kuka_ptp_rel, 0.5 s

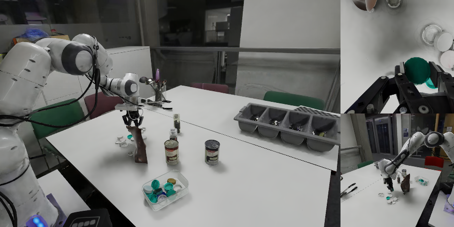R joints 5 39 16 -97 -13 121 0, 580 193 84, -21 -11 -97, -46 89 0, 40. Camera 30 -659 636, 66 63 -42, 67 -74 -6

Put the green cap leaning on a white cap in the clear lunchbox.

PTP_REL {A1 0.81, A2 -6.58, A3 1.58, A4 -9.71, A5 2.92, A6 3.17, A7 5.75}
GRIP(0.0)
